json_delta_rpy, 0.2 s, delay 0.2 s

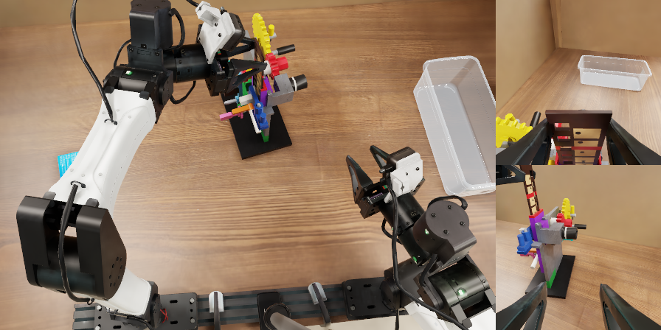R 217 -169 240, 93 34 -14, 35 -94 -1, 45. L 389 6 312, 24 -94 -25, -97 -25 -1, 44. Camera -41 47 891, 37 -2 -93, -8 -100 -1

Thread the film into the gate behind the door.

{"right": {"grip": 0.48}, "left": {"position": {"x": 0.0, "y": 0.0, "z": -0.4}, "rotation": {"roll": -0.1, "pitch": 0.3, "yaw": -0.1}, "grip": 0.42}}
